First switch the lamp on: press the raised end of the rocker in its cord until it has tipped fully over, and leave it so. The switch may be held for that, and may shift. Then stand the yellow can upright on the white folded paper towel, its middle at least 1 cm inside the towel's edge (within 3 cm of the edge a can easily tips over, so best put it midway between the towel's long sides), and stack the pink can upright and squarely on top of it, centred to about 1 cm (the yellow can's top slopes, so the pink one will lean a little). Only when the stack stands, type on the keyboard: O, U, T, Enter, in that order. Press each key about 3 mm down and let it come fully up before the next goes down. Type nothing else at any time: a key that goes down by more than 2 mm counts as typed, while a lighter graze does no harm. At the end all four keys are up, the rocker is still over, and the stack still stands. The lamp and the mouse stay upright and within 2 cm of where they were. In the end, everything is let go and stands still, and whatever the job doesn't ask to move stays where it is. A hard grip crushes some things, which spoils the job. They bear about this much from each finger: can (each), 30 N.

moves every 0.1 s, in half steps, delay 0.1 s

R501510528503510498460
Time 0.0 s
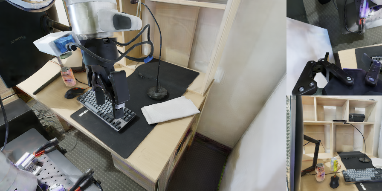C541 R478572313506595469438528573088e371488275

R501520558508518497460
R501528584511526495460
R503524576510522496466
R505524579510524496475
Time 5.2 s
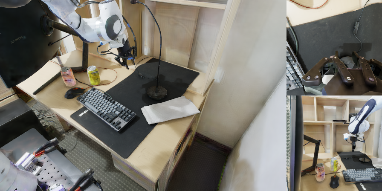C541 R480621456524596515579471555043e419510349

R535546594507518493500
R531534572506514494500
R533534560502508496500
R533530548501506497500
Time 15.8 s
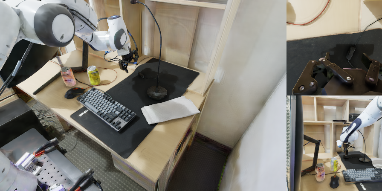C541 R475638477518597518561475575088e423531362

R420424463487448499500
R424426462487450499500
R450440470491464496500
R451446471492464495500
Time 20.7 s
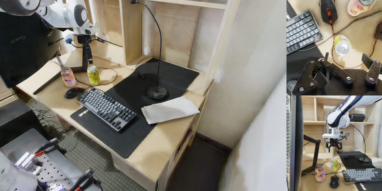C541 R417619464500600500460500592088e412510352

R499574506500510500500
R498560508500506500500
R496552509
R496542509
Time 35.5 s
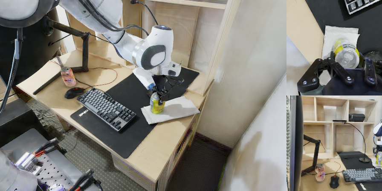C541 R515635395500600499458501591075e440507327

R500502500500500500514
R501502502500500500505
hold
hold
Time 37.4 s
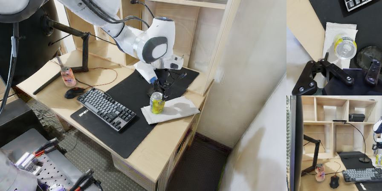C541 R517624397503600500457501590088e436504325

R417440507503478505500
R401464503504476507500
R390478501504472507500
R380484504506468506500
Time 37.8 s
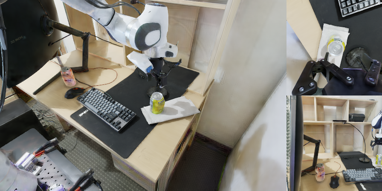C541 R508618401502600501445500584088e431499323

R379484510509466504500
R378484513510466501500
R380482512510468501500
R407484502507476500500
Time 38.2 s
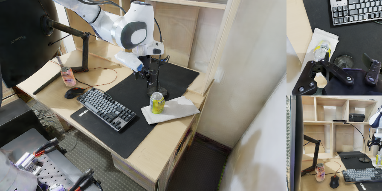C541 R491617406501600505430497571088e424495322

R409484502507476500500
R407486506510474501500
R400488511510470501500
R395490516510464501500
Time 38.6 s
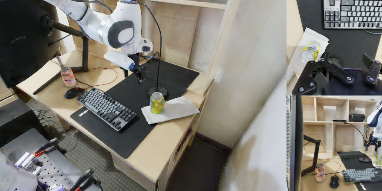C541 R480616410500600509420494560088e419492321

R393490518512460500500
R412490510509468499500
R413492512509468499500
R411492513511464498500
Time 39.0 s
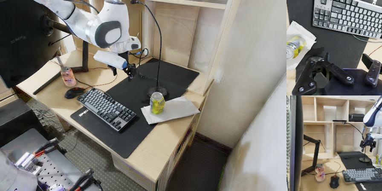C541 R469616415498599512411493545088e416491320

R419492513509468499500
R415494515509466499500
R412494518511464498500
R418494516511468498500
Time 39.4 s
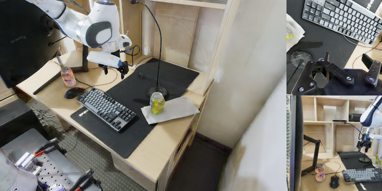C541 R458616420496599516404491527088e413490321

R415494518509466499500
R413494519509464499500
R421494517509468499500
R418494520511466498500
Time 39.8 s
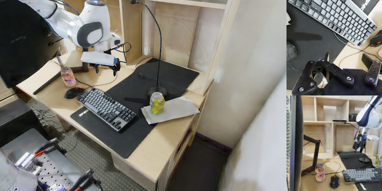C541 R446616426493598519401491509088e411490322

R415496523511464498500
R421498521509468499500
R418500523509468499500
R415502527509466499500
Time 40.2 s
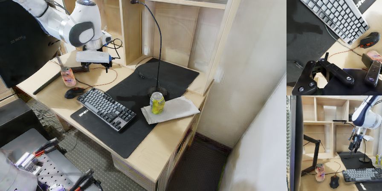C541 R434616431490597521401492490088e409490323

R423504524509468499500
R419506529510466501500
R417506533510464501500
R425504531510466501500
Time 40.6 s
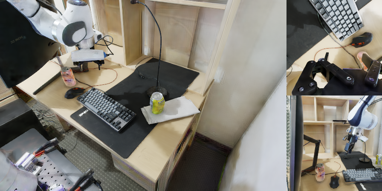C541 R423616436488597523404494472088e409490325

R421504536511466503500
R419502541511464503500
R426500540509466504500
R422500544508464502500
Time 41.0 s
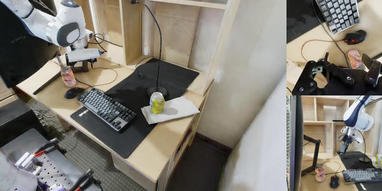C541 R411617440484596524411496454088e409492328

R420502545510462501500
R428502543508466502500
R426502544508466502500
R424502545508468502500
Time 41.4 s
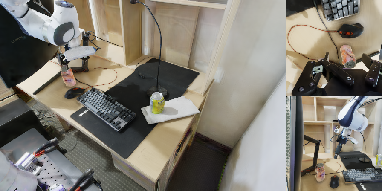C541 R399617446479595524421498439088e410494332

R431502544507470500500
R435502539506480501500
R444502535503488501500
R453500530
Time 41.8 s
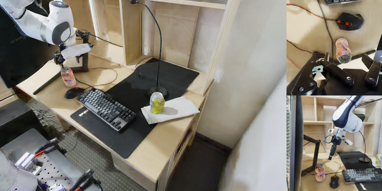C541 R389618451476594524429500430088e411497336

R464500525
R471500521
R477498517
R482498513
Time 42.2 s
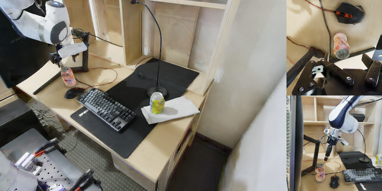C541 R383618455476594524431500428088e411498339

R484498512
R484498512
R484498512
R488498510
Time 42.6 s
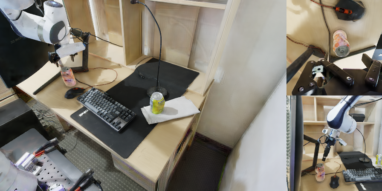C541 R381618456476594524430500428088e410499340

R493498507
R498498504
hold
hold
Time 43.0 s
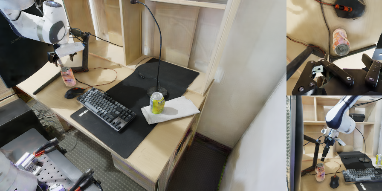C541 R380618457476594524430500428088e410499341

hold
hold
hold
hold
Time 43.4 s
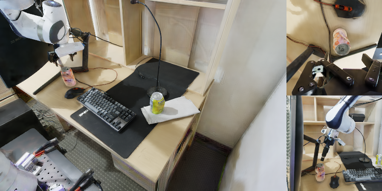C541 R380618457476594524429500429088e410499341

hold
hold
R498522504
R493542507
R487560513
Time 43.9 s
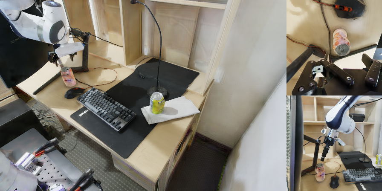C541 R380621457477595523429500429088e410501343

R483564518
R486550518
R488542519
R491534520
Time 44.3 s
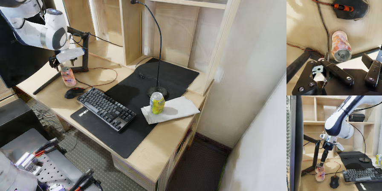C541 R378628458476595522429499429088e411504347

R493530519
R492522514
R492518514
R494518513
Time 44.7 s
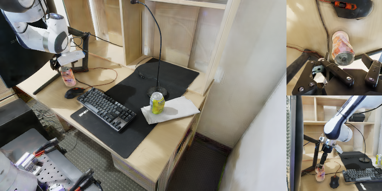C541 R377632459476595522429499429088e411507350

R494518513
R493520511
R493520511
R495518510
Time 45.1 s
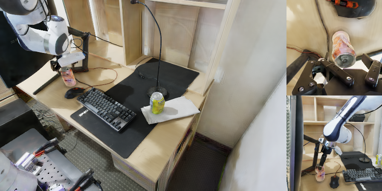C541 R377635460476595523429499429088e411508351

R496512509
R498506508
R498502508
R499500506
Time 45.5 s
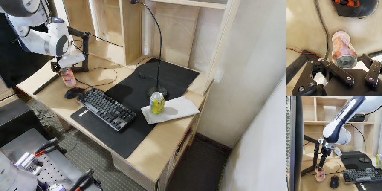C541 R376636461476594523429499429088e411509352

R498502504
hold
hold
hold
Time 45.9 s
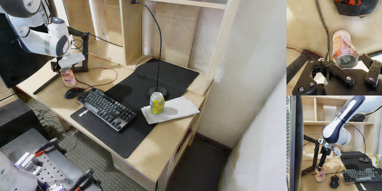C541 R376636461476594524429500429088e411510352

hold
hold
hold
R502498499500500500477
R502498499500500500477
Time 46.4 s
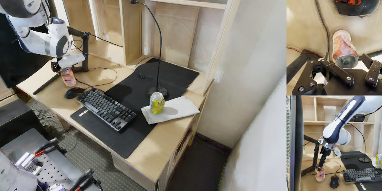C541 R376636461476594524429500429087e411510352

R502498499500500500479
R502498499500500500489
hold
hold
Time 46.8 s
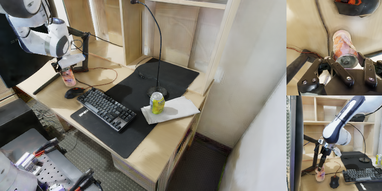C541 R376636461476594524429500429066e411509352

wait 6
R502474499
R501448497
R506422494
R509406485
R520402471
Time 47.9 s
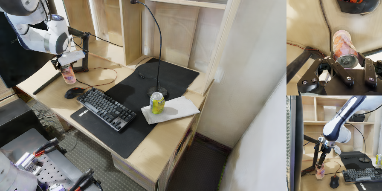C541 R377629463476594526429502430066e411507349

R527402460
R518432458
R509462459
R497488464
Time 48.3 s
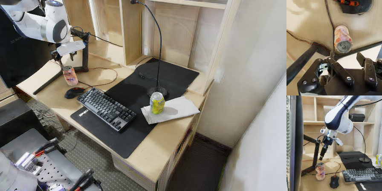C541 R382616462477594526428502431066e411501343

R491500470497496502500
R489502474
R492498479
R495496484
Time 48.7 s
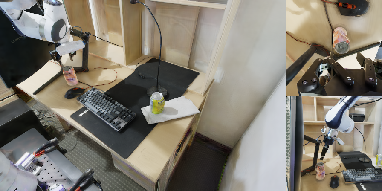C541 R381617459476594525428500430066e410500342

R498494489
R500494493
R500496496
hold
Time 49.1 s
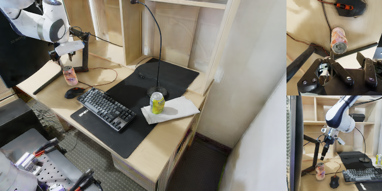C541 R381616458476594525429500430066e410499340

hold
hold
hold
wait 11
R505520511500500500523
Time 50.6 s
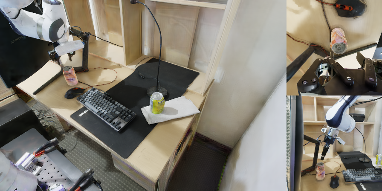C541 R381616458476594525429500430066e410499340

R511540517500500500523
R509554522500500500521
R505562530502500499512
R496562535
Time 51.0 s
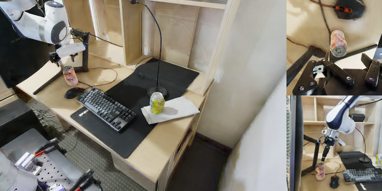C541 R382621457475594523429498430088e411501343

R490560537
R487554536
R489548535
R491540531
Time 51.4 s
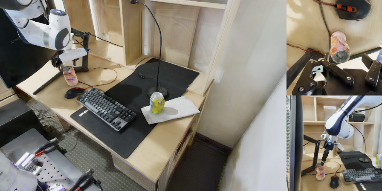C541 R380629459475594522430498429088e412505347

R495528529
R498524527
R497522525
R497524525
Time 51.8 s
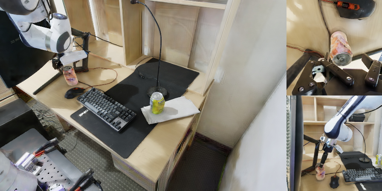C541 R379632461474594522430498429088e413508350

R496528524
R496530524
R498524523
R498518523
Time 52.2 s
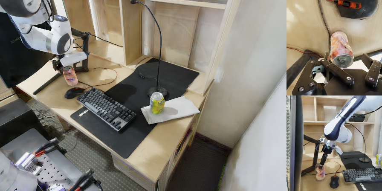C541 R379634461474594522430498429088e413509351

R499514522
R501510521
R500510519
R502510518
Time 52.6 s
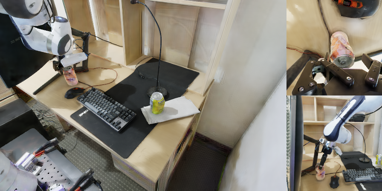C541 R379635462475594523430498429088e412510352

R500510514
R499508510
R500504507
hold
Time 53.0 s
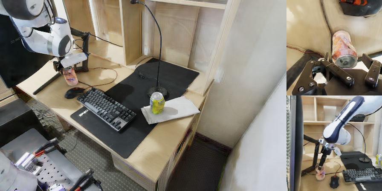C541 R378636464476594525429500430088e412511353

hold
hold
R501498497
R500498496
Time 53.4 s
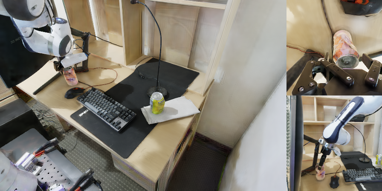C541 R379636464476594525429501430088e412511354

R500498496
R500498496
R500498496
R500498496
R500498496
R500498496
R500498496
R500498496
R500498496
R500498496
R500498496
R500498496
R500498496498500501477
R500498496498500501477
R500498496498500501479
R502498496498500501488
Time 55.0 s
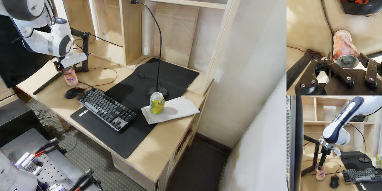C541 R378636464476594525429501430066e412511353

R502498496
R502500496
hold
hold
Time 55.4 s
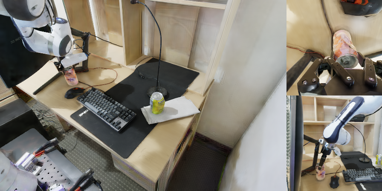C541 R379636464476594524429500430065e412511353

hold
hold
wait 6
R500474500
R502448499
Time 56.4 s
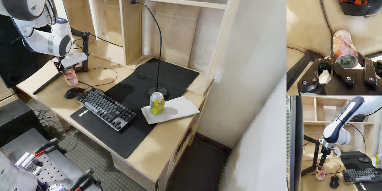C541 R379636464476594524429499430065e412510352

R507424496
R514412492
R526408481
R535412473
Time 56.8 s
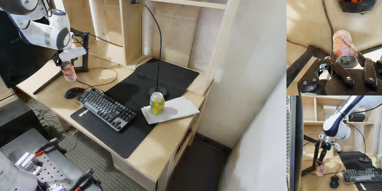C541 R379624464475594524428499430065e412506348

R532440475
R522468482
R510490489
R500502496
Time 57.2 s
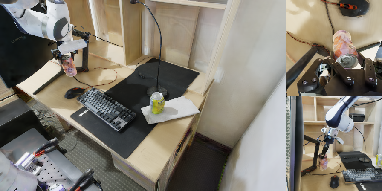C541 R383616461476594524428499430065e411501342

hold
hold
R501496506
R501496506
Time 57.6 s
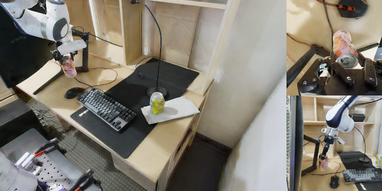C541 R383617460476594523429499430065e411500342

R501496506
R501498506
R501498506
R500498504
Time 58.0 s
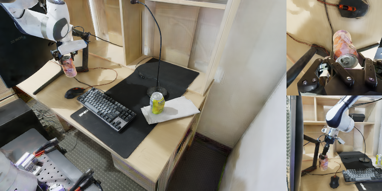C541 R383617460476594524429499430065e411500342

R500498504
hold
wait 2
R526494489500510500500
R553488476503520501500
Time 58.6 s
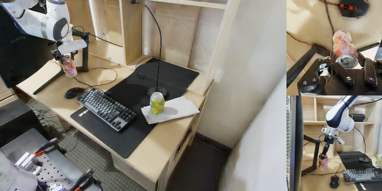C541 R385616461476594525427500431065e412500340

R575484462503528501500
R561488462502522499500
R563486453501524497500
R562484452501526497500
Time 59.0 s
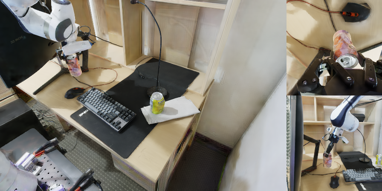C541 R395614457478593529420500440065e412497336

R572482445500532500500
R554486454499526498500
R558484454499526498500
R560482453501530497500
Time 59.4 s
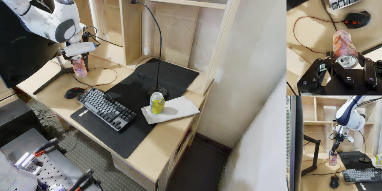C541 R404612453481593532414500450065e411494331

R571480451502534499500
R553484457500526500500
R555484456500528500500
R560482456500530500500
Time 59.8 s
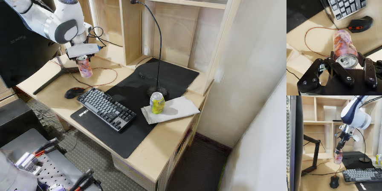C541 R414610448485592535408500462065e408491326

R572480453502534499500
R552484463499526498500
R554482459499526498500
R559480458500530500500
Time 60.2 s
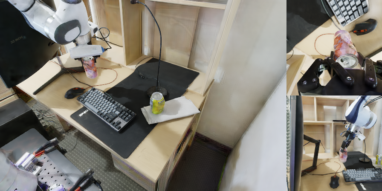C541 R424608443489592538403500474065e406489322

R573478454500534500500
R557484462500526500500
R558482461500528500500
R562482459500530500500
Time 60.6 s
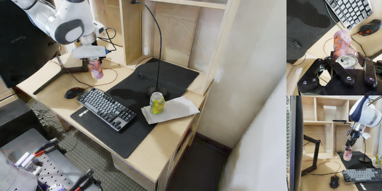C541 R434605438494592540401499487065e404487319

R573478454502534499500
R553484464500528500500
R555482463500528500500
R558482461501530502500
